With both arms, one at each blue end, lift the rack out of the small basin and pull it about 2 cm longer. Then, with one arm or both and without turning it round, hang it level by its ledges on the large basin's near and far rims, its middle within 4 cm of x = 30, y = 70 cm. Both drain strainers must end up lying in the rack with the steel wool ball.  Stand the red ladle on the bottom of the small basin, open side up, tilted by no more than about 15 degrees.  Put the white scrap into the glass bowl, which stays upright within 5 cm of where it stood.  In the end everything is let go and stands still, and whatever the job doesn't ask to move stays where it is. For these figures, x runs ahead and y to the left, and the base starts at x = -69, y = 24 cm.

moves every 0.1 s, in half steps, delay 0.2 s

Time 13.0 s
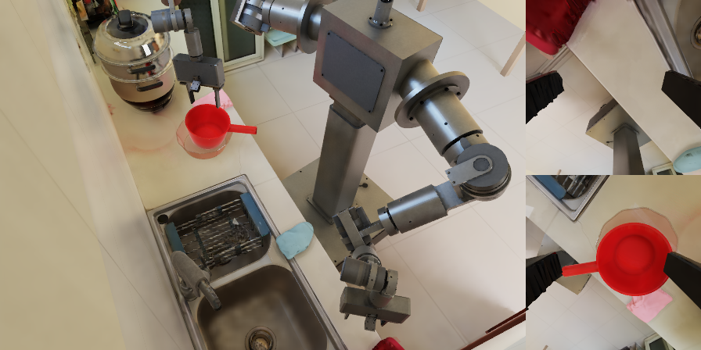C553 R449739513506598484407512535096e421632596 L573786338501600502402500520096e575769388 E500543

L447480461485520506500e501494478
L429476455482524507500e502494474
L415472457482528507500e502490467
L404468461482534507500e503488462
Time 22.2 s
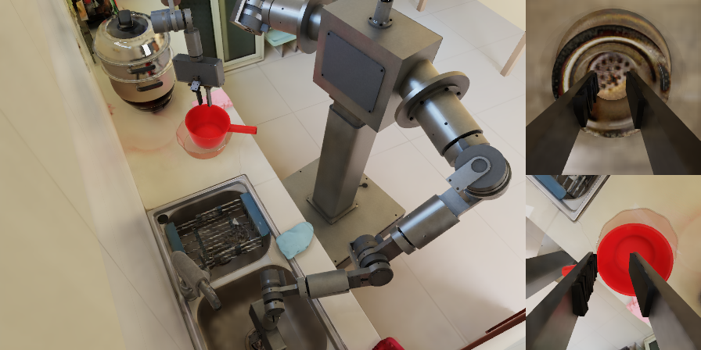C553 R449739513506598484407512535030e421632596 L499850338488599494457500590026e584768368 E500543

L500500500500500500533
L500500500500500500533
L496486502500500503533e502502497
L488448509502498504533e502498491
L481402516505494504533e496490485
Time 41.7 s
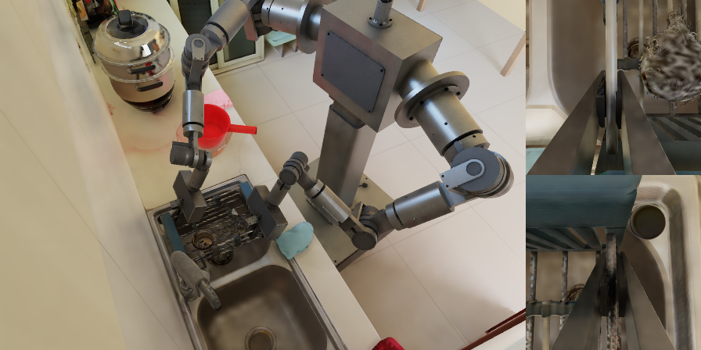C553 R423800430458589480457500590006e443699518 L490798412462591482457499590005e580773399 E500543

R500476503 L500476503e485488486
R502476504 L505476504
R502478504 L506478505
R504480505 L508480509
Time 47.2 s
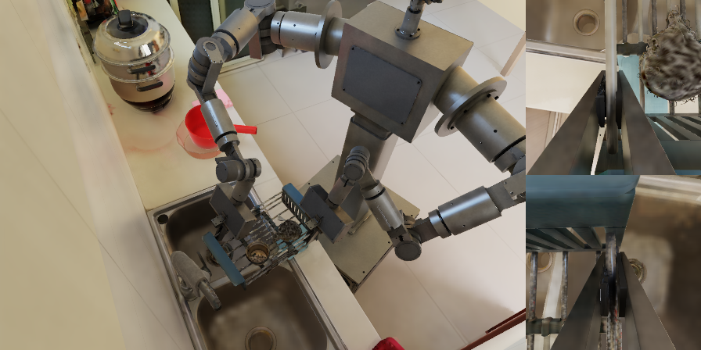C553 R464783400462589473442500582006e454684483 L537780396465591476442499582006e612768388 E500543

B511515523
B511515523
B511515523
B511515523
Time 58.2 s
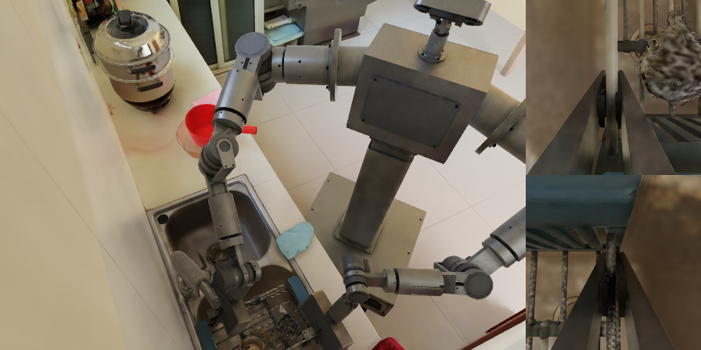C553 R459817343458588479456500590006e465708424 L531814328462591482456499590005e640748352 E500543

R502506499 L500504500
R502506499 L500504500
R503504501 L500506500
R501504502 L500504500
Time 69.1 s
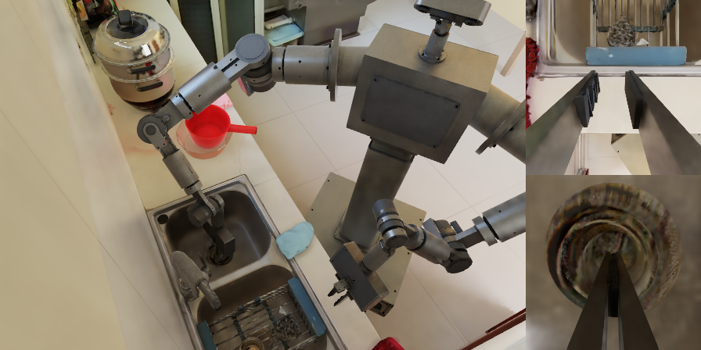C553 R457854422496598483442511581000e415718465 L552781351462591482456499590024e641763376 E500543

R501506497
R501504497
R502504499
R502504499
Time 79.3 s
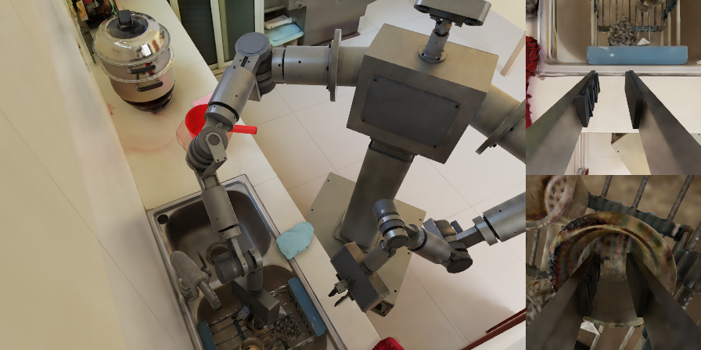C553 R492818345497596471428518567024e457704425 L552781350462591482456499590024e642763376 E500543

R502502499500500500535
R500502500500500500535
R500502500500500500535
R500500500500500500535
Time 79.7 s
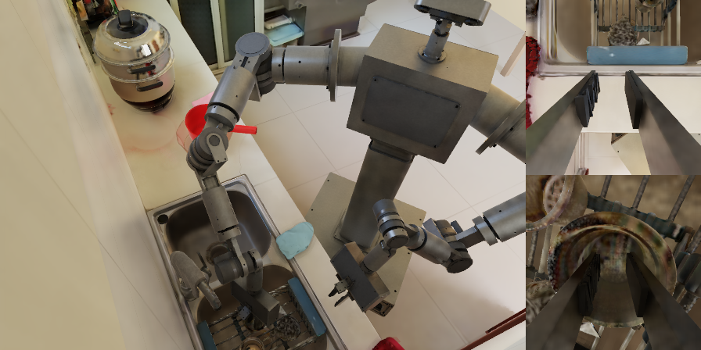C553 R492819345497596471428518567024e458704425 L552781350462591482456499590024e642763376 E500543

R500500500500500500535
R500500500500500500483
R500500500500500500483
R500500500500500500491
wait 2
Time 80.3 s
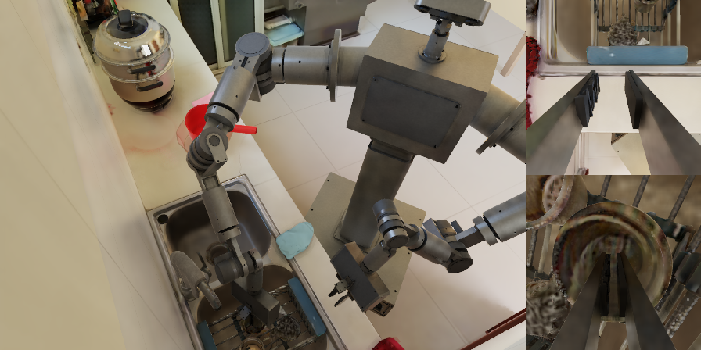C553 R492819345497596471428518567006e458704425 L552781350462591482456499590024e642763376 E500543

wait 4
R507466505e492474502
R521394522e475416509
R522348540e465376519
R508378539e470398521
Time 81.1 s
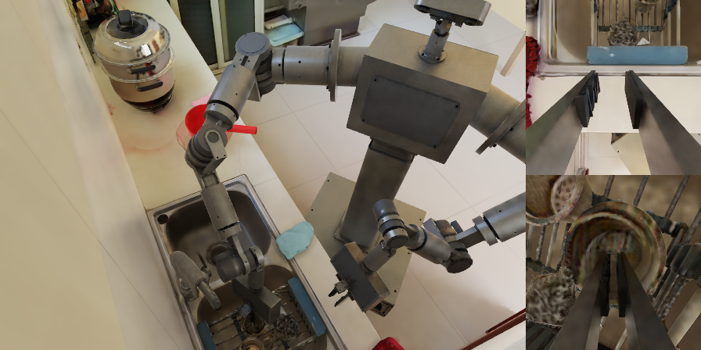C553 R495808347498596472428518567006e456697426 L552781350462591482456499590024e641763376 E500543

R500450516e488458511
R498492501
hold
hold
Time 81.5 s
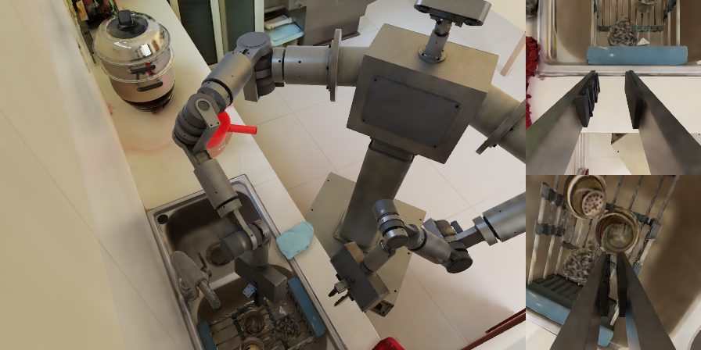C553 R496793352498596471428519567006e451683429 L552781351462591482456499590024e641763376 E500543

hold
R493500508502502499500e495500503
R479494532507510496500e472498515
R462484560514518492500e445496533
R452472586519524485500e422496550
R445458608522528481500e403496569
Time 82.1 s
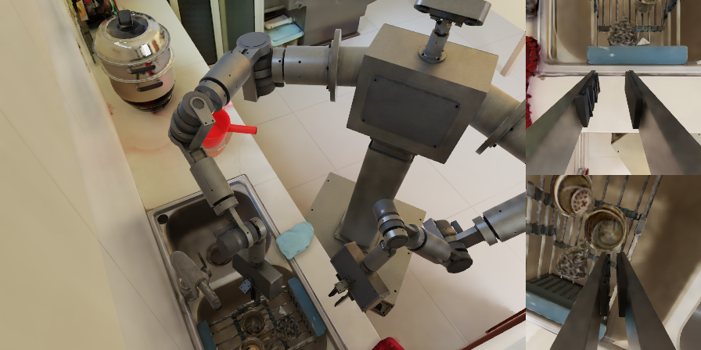C553 R491791360498597477434516573006e444682434 L552781350462591482456499590024e642763376 E500543

R443440620522530481500e397498586
R444426631523532480500e395500604
R446416639522530479500e398504618
R450410642517526481500e405508630
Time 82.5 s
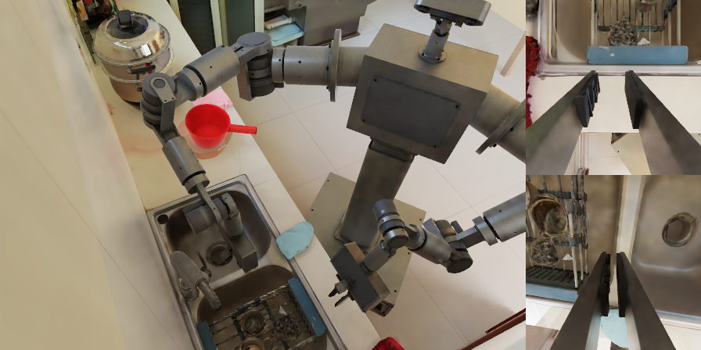C553 R480779388509599496455508589006e424682452 L552781350462591482456499590024e642763376 E500543

R449408644515524485500e418514637
R452414641513522486500e433518635
R457428629509518491500e450520628
R463440616506516494500e464522613
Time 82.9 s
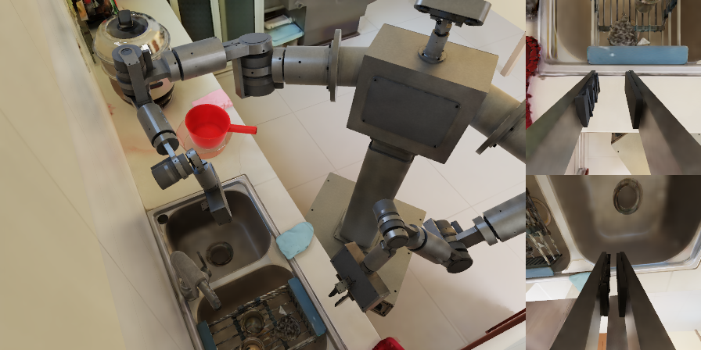C553 R469760421522597506473500596006e406685479 L552781350462591482456499590024e641763376 E500543

R469454597505512497500e477522595
R477470570502508499500e486516570
R489484538e493510541
R496494514e498504513
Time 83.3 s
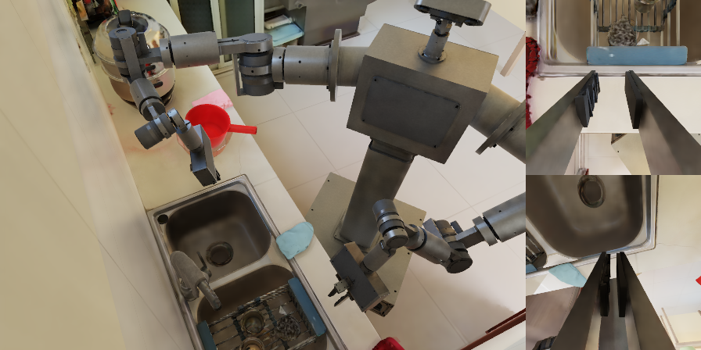C553 R462749444525597508482497598006e399688500 L552781351462591482456499590024e641763376 E500543

hold
hold
hold
hold
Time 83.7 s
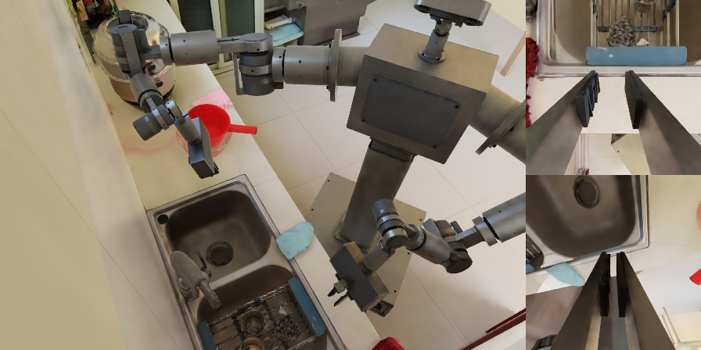C553 R462749445525597507482497598006e399689504 L552781351462591482456499590024e642763376 E500543

B497505501
B494508503
B491512504
B489515505
B488517506
B488518506
B487518506
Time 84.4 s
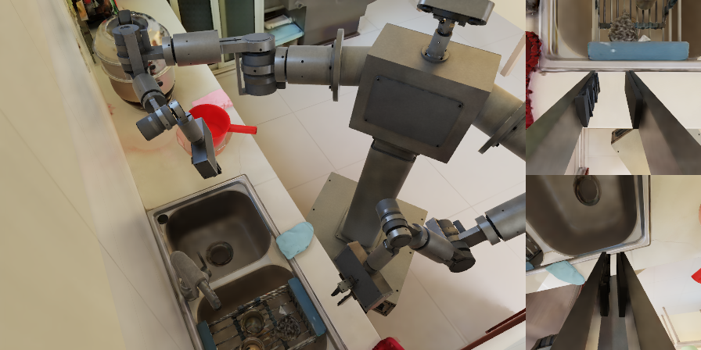C553 R465749445525597508482497598006e402689504 L556781351462591482456499590024e645763377 E500543

B487518506
B487518506
B487518506
B488518506
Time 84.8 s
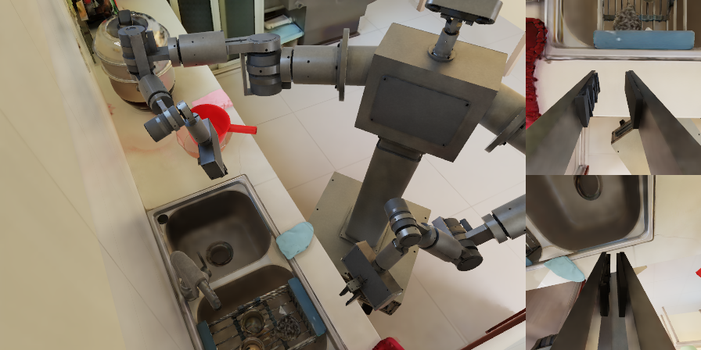C553 R470749444525597508481497598006e406689502 L562781351462591482455499589024e651763378 E500543

B488518506
B488518506
B488518506
B487517506
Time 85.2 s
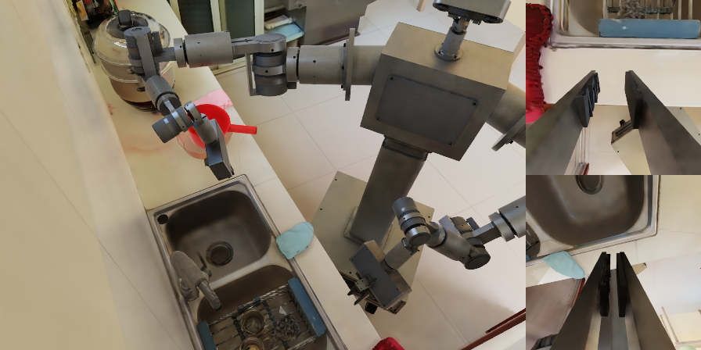C553 R475749444525597508480497598006e411689501 L568781352462591481454499589024e657763379 E500543

B487517506
B487517506
B487518505
B488518505
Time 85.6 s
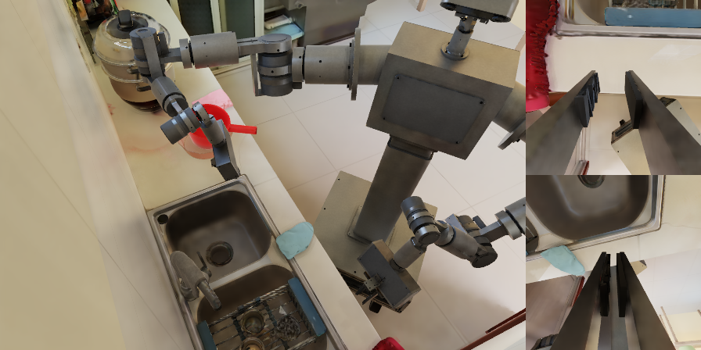C553 R480749443525597508479497598006e415689500 L574781352462591481453499588024e662763380 E500543

B488518506
B488518506
B488518506
B487518506
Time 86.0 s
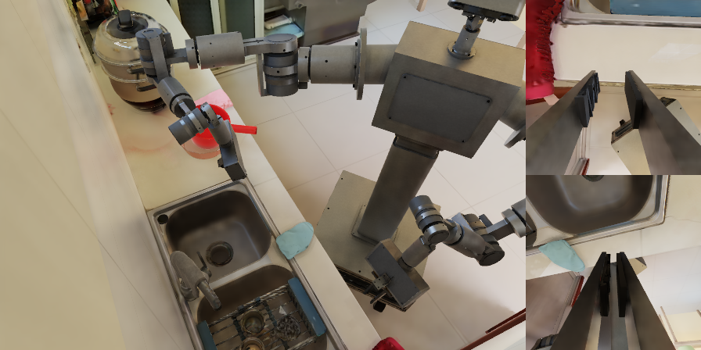C553 R485749443525597509478497597006e420689499 L580781353463591481452499588024e668763382 E500543

B487518506
B487518506
B488518506
B488518506
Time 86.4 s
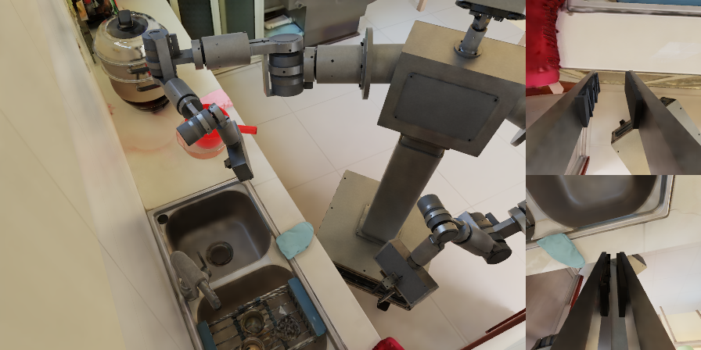C553 R491749443524597509477497597006e424689498 L586781353463591480451499587024e674763383 E500543

B488518506
B488517506
B487517506
B487517506
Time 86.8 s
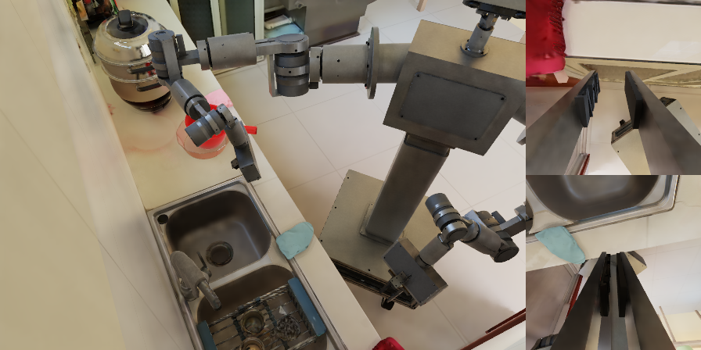C553 R496749442524597509476497597006e429689497 L592781354463591480450499587024e679763385 E500543

B487518506
B488518506
B488518506
B488518506
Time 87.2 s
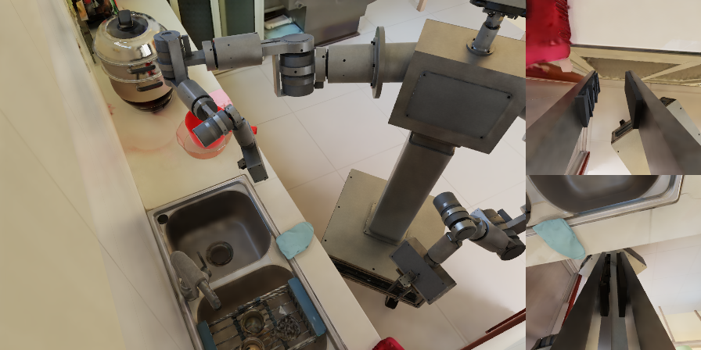C553 R501749442524597509475497597006e434689496 L598781354463591480450499586024e685763386 E500543

B488518506
B488518506
B488518506
B487518506
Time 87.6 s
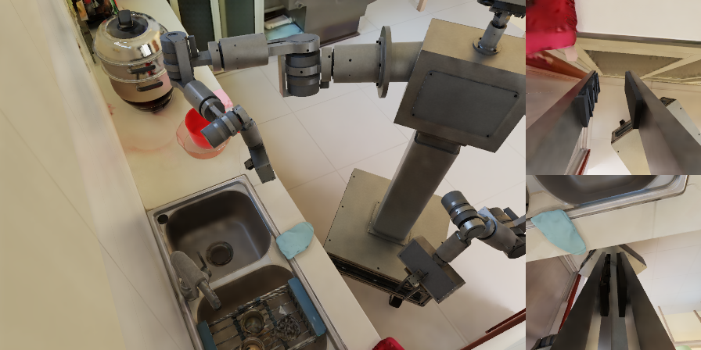C553 R506749442524597510474497596006e438689495 L604781355463591479449499586024e691763388 E500543

B487518506
B487518506
B488518505
B488518506
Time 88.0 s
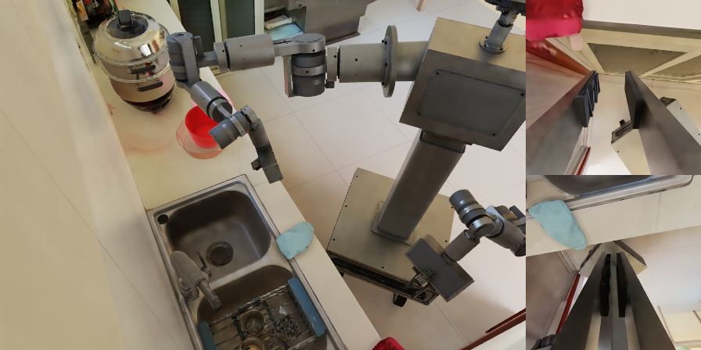C553 R511749441524597510473497596006e443689494 L610781356464591479448499585024e697763389 E500543

B488517506
B488517506
B488517506
B491514504
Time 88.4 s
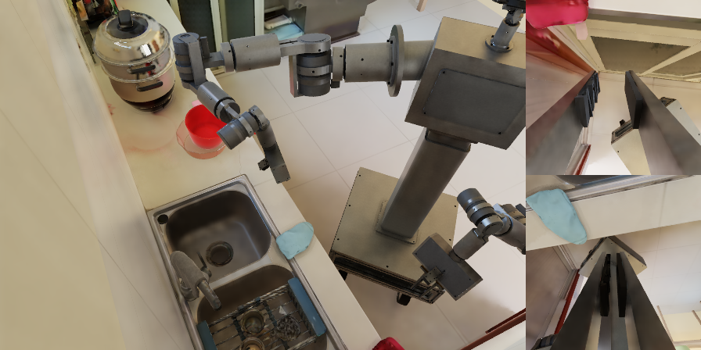C553 R516749441524597510472497596006e447689493 L616781357464591478447499585024e702763391 E500543

B494510503
B496507502
hold
hold
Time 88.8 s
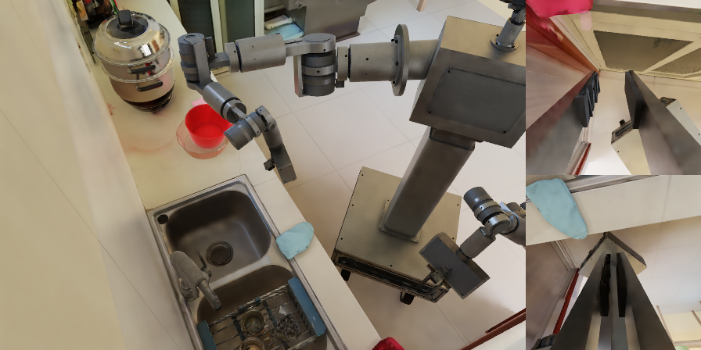C553 R520749441524597510471497596006e450689493 L620781357464591478446499584024e706763392 E500543

hold
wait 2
R494504502502502499500e498504505
R479512511503504497500e494516526
R461524525504508494500e487528557
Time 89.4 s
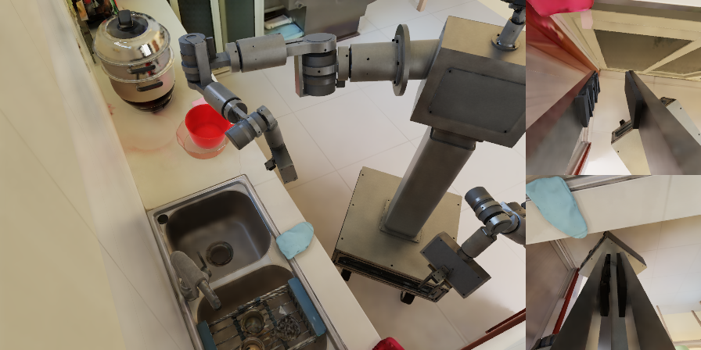C553 R520749442524596511472496596006e450691496 L620781358464591478446499584024e707763393 E500543

R443536541505512491500e486538586
R427544558506516489500e488540613
R415548578509520490500e497536635
R408550598508522493500e509526648
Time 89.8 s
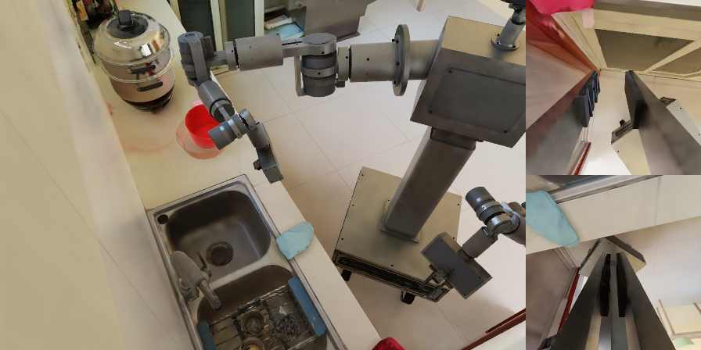C553 R508756450531594512479495598006e449696512 L621781357464591478446499584024e707763393 E500543

R405546617508522494500e522512660
R406538634510524498500e536494656
R413528646512524502500e550478653
R423516650512522504500e559466638
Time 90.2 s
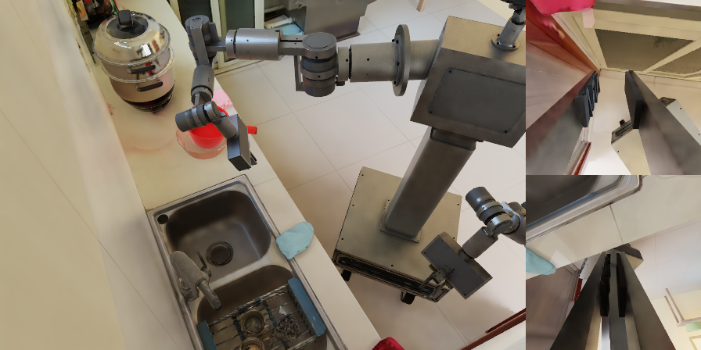C553 R487766475537592512495489599006e454699543 L621781357464591478446499584024e707763393 E500543

R433504647511520506500e565456622
R447494634511518506500e565452601
R461488616511514506500e560454577
R475486586507510506500e546464554
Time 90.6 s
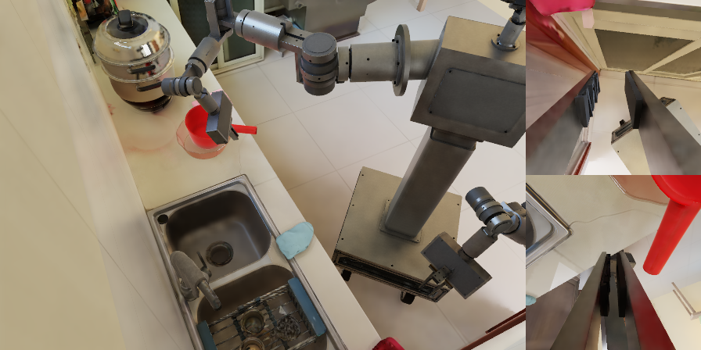C553 R472767507536592515511480597006e466692570 L621781357464591478446499584024e707763393 E500543

R486490549503506503500e528478532
R494496518e510492509
hold
hold
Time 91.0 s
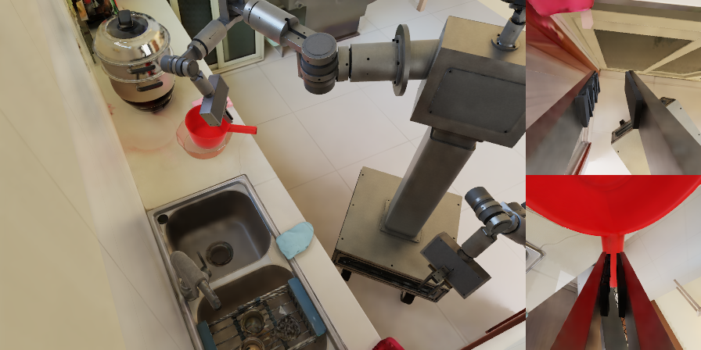C553 R469765519534593516516477596006e474686580 L620781357464591478446499584024e707763393 E500543

hold
hold
R503506501500500500540
R505512502500500500540
R506514504500500500526
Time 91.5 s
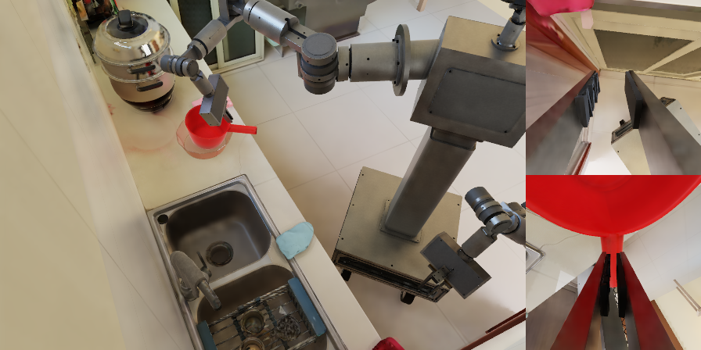C553 R469766519534593516516477596032e474686580 L621781357464591478446499584024e707763393 E500543

R506514504500500500512
R507514501
R507516501
R506516504
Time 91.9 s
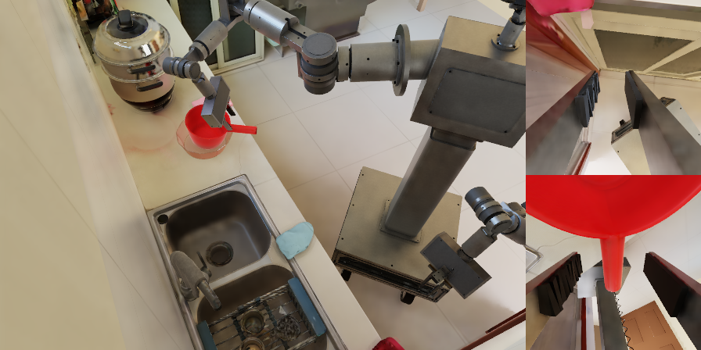C553 R470769520534593516516478596058e474687580 L621781357464591478446499584024e707763393 E500543

R506514504
R508514503
R508516503
R506516504
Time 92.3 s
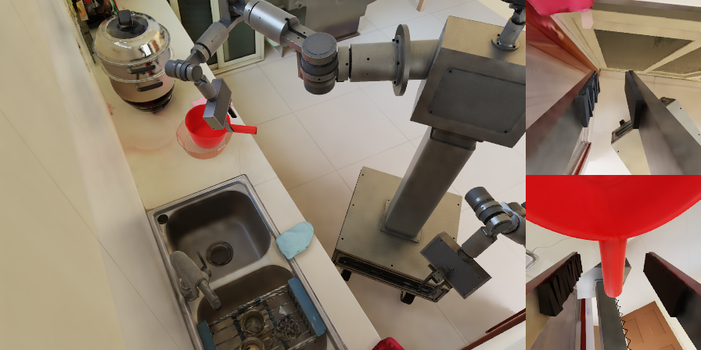C553 R471772520534593516516478596058e475687581 L621781357464591478446499584024e707763393 E500543

R505514502
R505512502
R505512502
R505512502
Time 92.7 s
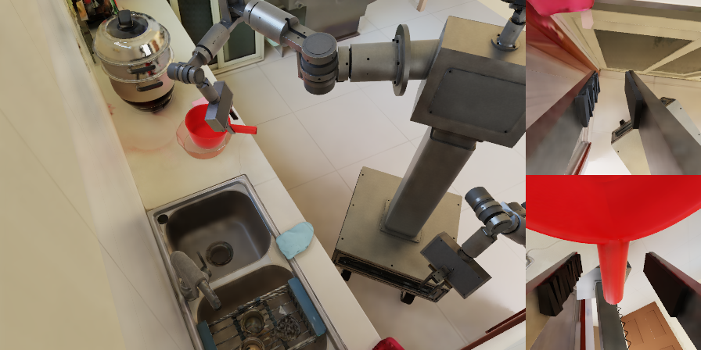C553 R472775521534593516516478596058e475688581 L621781357464591478446499584024e707763393 E500543

R505510502
R503508503e502514504
R503508503e502514504
R504508500
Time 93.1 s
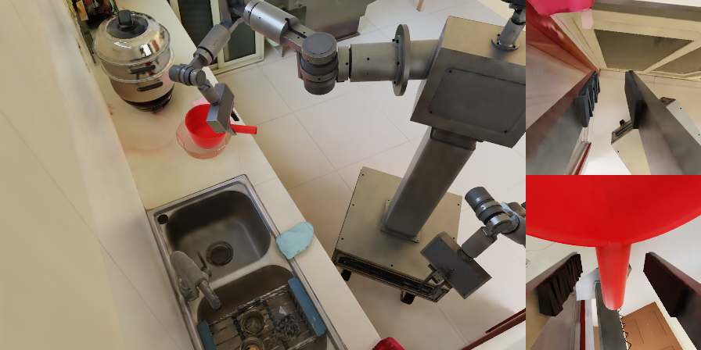C553 R473777521534593516516477596058e475689582 L621781357464591478446499584024e707763393 E500543

R503506501
R503506501
R503506501
R503504501
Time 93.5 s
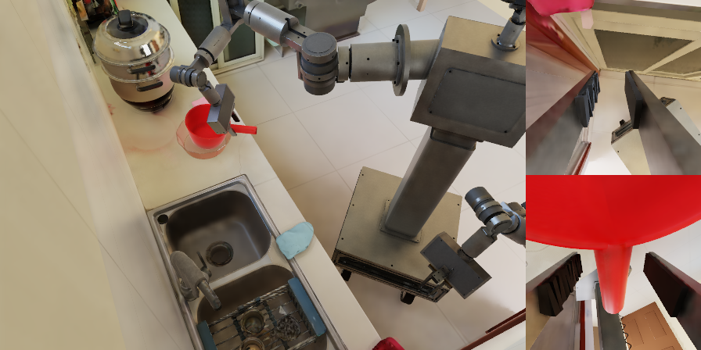C553 R474778521534593516516478596058e475690582 L621781357464591478446499584024e707763393 E500543

R503504501
R503506501
R503506501
R503504501
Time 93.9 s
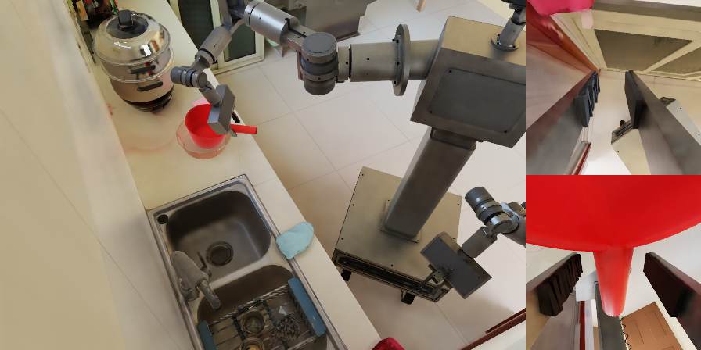C553 R474779521534593516516478596058e475690582 L621781357464591478446499584024e707763393 E500543

R503504503
R503506503
R503506501
R503504501
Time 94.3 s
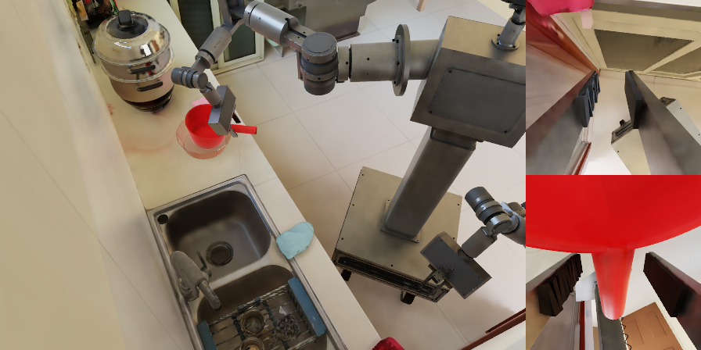C553 R474780522534593516516478596058e475691582 L621781357464591478446499584024e707763393 E500543

R503504501
hold
hold
hold
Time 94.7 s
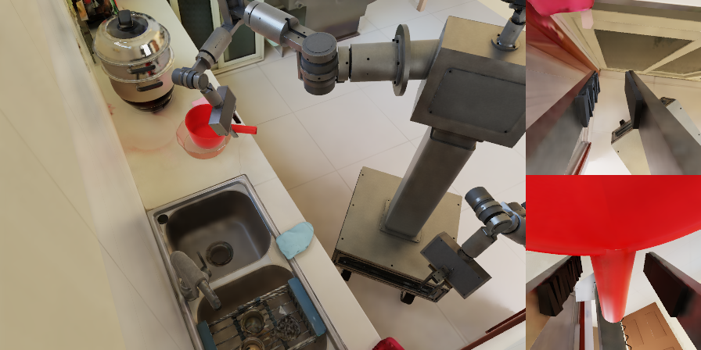C553 R475781522534593516516478596058e475691582 L621781357464591478446499584024e707763393 E500543

hold
R500500500500498500460
R500500500500498500460
R500500500500500500466
R500500500500500500466
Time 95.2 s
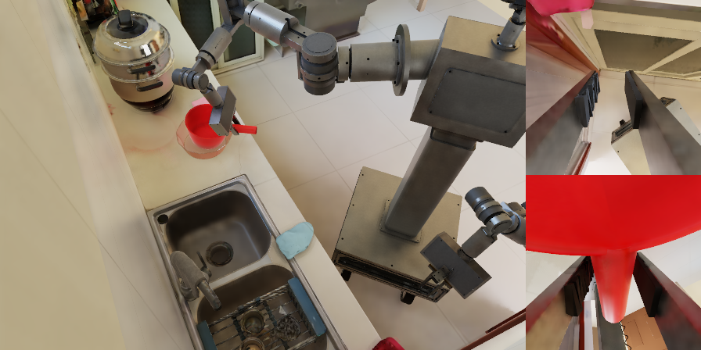C553 R475781522534593516516477596035e475691582 L621781357464591478446499584024e707763393 E500543

R500500500500500500466
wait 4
R497472499e503494501
R496410495e507480506
R495370498e512470508
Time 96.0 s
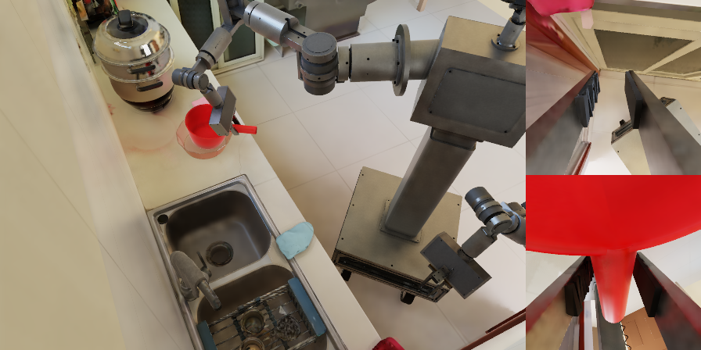C553 R475778522534593517515477596035e476690582 L621781357464591478446499584024e707763393 E500543

R495398504e510474509
R496460502e506488504
R500494500
hold
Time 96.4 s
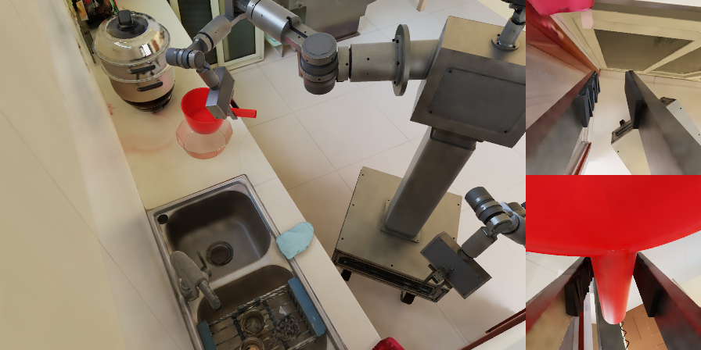C553 R474758522534593516516477596035e477686583 L621781357464591478446499584024e707763393 E500543

hold
hold
R504494483498494496490e486514486
R519476447498482490490e452542453
R529450414497470488490e419568410
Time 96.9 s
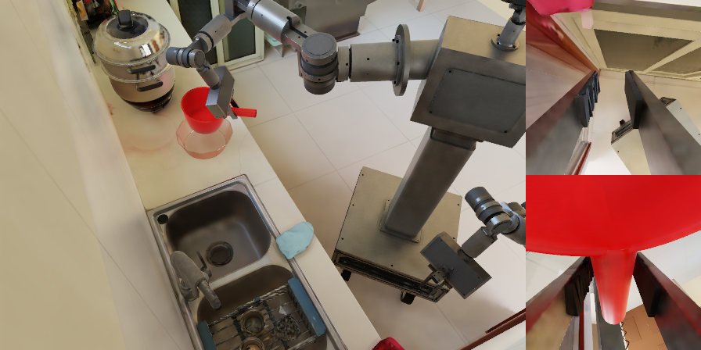C553 R475758521535592517513477596035e474689579 L621781357464591478446499584024e707763393 E500543

R530426405497460493490e409572375
R520416414496456500490e417554359
R508422436496460506490e440530371
R502448462497476508490e465512415
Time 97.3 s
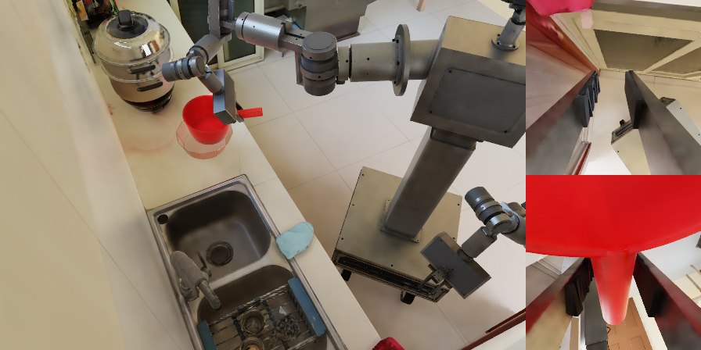C553 R481743503534590526485477596035e460699560 L621781357464591478446499584024e707763393 E500543

R499480483497492503490e489504468
R500496496
hold
hold
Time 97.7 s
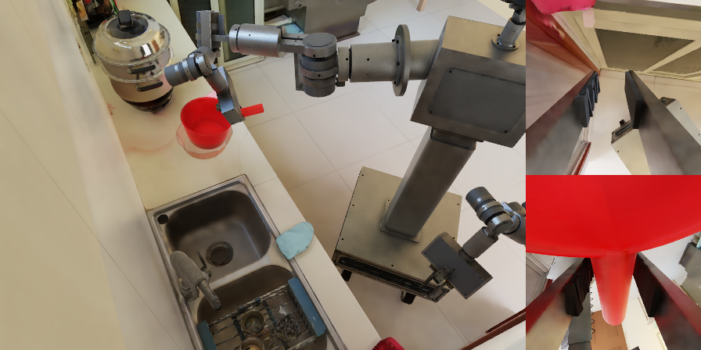C553 R481736497528592529475478594035e453702545 L621781357464591478446499584024e707763393 E500543

hold
R502502495499498498490e498500494
R506510478500492494490e494500481
R510518457499484487490e489500461
R516526439497478482490e486500445
R521534426496474480490e483496433
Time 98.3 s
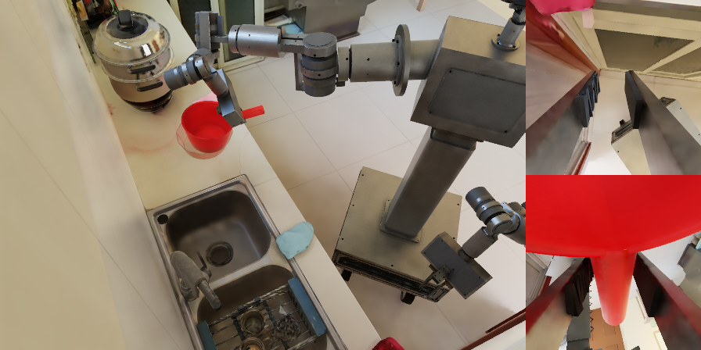C553 R483738493531590529468481593035e452702541 L621781357464591478446499584024e707763393 E500543

R523542419498472479490e485490422
R521550415499470481490e487486412
R517558415498470486490e490478407
R509564418499470492490e494470403
